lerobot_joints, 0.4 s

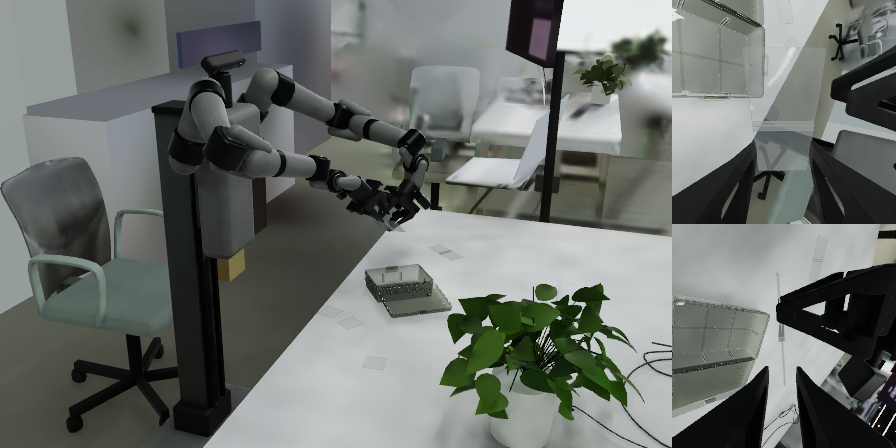R joints -67 45 -82 -122 -31 20 -32, 430 45 208, 49 48 -73, 37 64 67, 24. L joints -52 39 -46 -86 32 73 -80, 421 102 167, -37 -65 -66, -53 -44 73, 46. Camera 904 -1660 829, -32 88 -34, 94 34 0
{"right_j1.pos": -66.6, "right_j2.pos": 45.3, "right_j3.pos": -81.9, "right_j4.pos": -122.0, "right_j5.pos": -30.6, "right_j6.pos": 19.5, "right_j7.pos": -32.3, "right_grip.pos": 26, "left_j1.pos": -51.7, "left_j2.pos": 39.0, "left_j3.pos": -46.1, "left_j4.pos": -86.5, "left_j5.pos": 31.6, "left_j6.pos": 73.2, "left_j7.pos": -79.9, "left_grip.pos": 51}

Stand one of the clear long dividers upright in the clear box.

{"right_j1.pos": -65.5, "right_j2.pos": 43.0, "right_j3.pos": -81.8, "right_j4.pos": -119.6, "right_j5.pos": -31.3, "right_j6.pos": 19.5, "right_j7.pos": -32.2, "right_grip.pos": 27, "left_j1.pos": -51.6, "left_j2.pos": 39.0, "left_j3.pos": -46.2, "left_j4.pos": -86.6, "left_j5.pos": 31.8, "left_j6.pos": 73.6, "left_j7.pos": -79.4, "left_grip.pos": 44}
